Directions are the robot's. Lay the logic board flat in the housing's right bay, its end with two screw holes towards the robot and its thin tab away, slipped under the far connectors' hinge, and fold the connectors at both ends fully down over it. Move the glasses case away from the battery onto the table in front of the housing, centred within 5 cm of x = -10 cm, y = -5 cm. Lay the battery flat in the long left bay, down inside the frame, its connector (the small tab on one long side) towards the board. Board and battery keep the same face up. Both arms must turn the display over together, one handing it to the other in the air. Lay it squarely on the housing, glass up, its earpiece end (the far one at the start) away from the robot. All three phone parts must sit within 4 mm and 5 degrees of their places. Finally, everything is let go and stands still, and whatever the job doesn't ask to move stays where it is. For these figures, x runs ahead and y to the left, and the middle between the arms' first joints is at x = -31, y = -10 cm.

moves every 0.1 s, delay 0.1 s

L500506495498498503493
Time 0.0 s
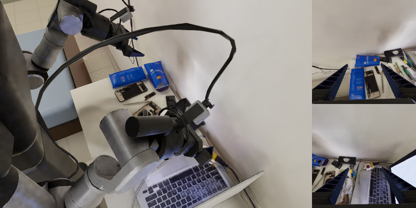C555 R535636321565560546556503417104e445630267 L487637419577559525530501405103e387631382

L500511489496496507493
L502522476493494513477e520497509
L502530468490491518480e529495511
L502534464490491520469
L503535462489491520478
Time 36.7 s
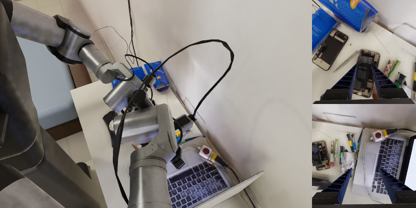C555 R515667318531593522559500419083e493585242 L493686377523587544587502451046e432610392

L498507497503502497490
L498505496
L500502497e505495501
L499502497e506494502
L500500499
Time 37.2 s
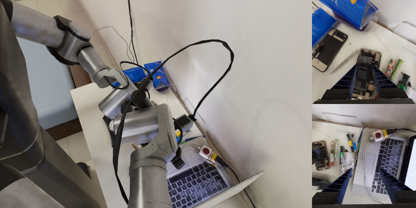C555 R515667318531593522559500419083e493585242 L492689377528584548587500450046e431611391

L499499499
L499499500500500500514
L500499500500500500511
L500500500500499500507e505495502
Le505495502
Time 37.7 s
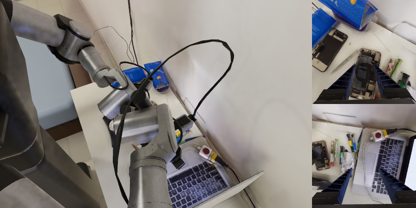C555 R515667318531593522559500419083e493585242 L492688377528583548587500450056e432610391

hold
hold
hold
hold
hold
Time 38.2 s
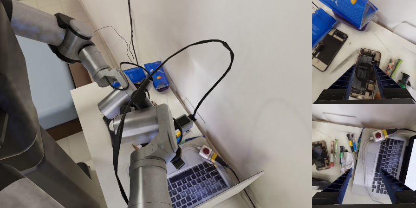C555 R515667318530593522559500419083e493585242 L492688377528583548587500450056e433609391

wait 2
L500499500
hold
L499491500
L498484501499501500500
L485484513495510503500e491486539
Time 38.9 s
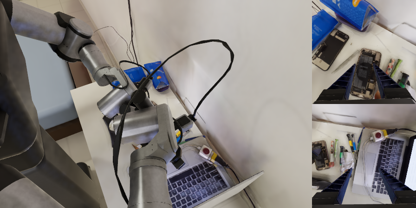C555 R515667318530593522559500419083e493585242 L491686377527583548587500450056e432608395

L470488525492518507500e476480560
L462493532492522509506
L458498529490523510506
L460501531490521509515
L463504530490520508513
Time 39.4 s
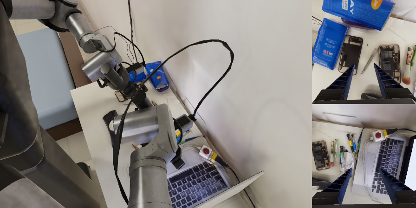C555 R515667318530593522559500419083e493585242 L474683392526593525564502423064e418597421

L473504521493514506511e466485522
L483502514497507503506e479494510
L493501502498503501500
L498500501
hold
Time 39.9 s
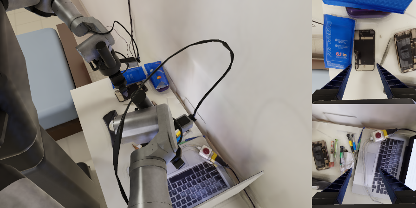C555 R515667318530593522559500419083e493585242 L464684400523597513549500413078e405590431

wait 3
L501506498
L501512498
L499514500
L499513501
L500510501
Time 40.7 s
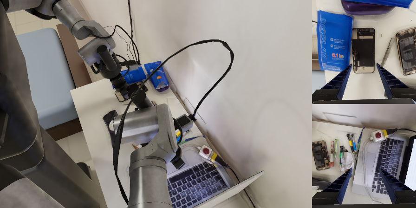C555 R515667318530593522559500419083e493585242 L465687400523597512549500413078e405592430

L499507501
L499504500
L499503500
hold
hold
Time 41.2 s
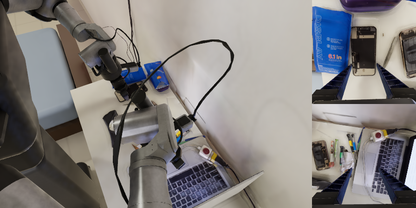C555 R515667318530593522559500419083e493585242 L465690400523597512549500413078e405593429

L500500500500501500481
L500500500500501500481
L499500500500500500487
L499500501500500500487
L500500501500500500487
L500500501
R498499504504500503500 L500500498
R495498509507501505500 L501499496
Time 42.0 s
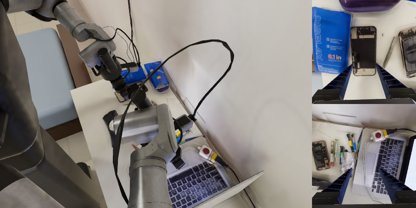C555 R514667319529593523559502419083e493585242 L465690400523597512548500413072e405593430

R493496514512502507500 L503491490494501497490
R488495520517502510500 L505484485488501494490
R488495520518502511500 L507478487484501491490
R488495521517502512500 L507475484481501489490
R489495520517503512500 L507476486480500489490
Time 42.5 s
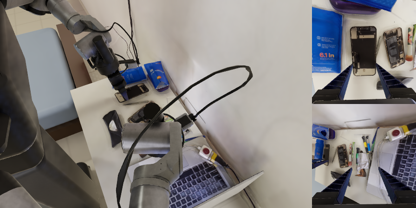C555 R508664329514587548555534423083e489584235 L467684393532594493546478414072e398588433

R490495521518503511500 L508479484479500489490
R489496520517502511500 L509481486480500489490
R489496520517502512500e487518495 L508483486481500489490
R489496521518503512500e485524497 L508484486480499489490e484504499
R490496521518504512500 L506488488483499491490e481516495
